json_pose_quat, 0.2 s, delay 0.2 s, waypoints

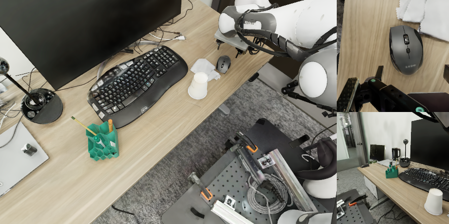R 661 -357 83, 2 0 -100, 94 33 2, 88. Camera 309 311 857, 34 -30 -89, -64 -77 1
{"arm": {"position": [0.661, -0.357, 0.083], "rotation": [0.007, 0.579, 0.815, 0.004], "gripper": 0.088}}

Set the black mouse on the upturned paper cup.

{"arm": {"position": [0.660, -0.351, 0.079], "rotation": [-0.003, 0.569, 0.822, -0.003]}}
